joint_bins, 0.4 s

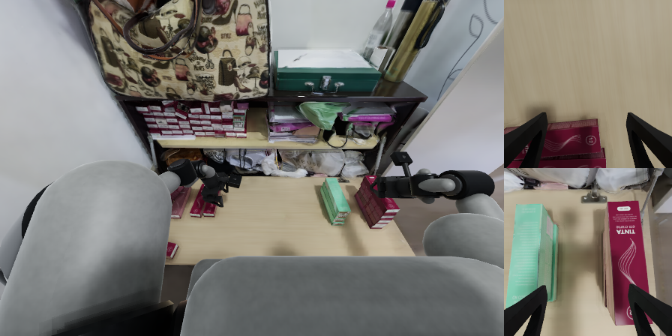R joints 25 50 37 -131 57 70 1, 446 -397 225, 59 0 -81, 0 -100 0, 69. L joints -12 52 -28 -112 -24 16 -76, 461 177 141, -6 -31 -95, -99 17 1, 68. Torso joints 11. Base. Camera 65 61 718, 70 0 -72, 0 -100 0

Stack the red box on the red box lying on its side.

129 119 128 117 129 129 136 199 128 128 128 128 128 128 128 197 128 128 128 128
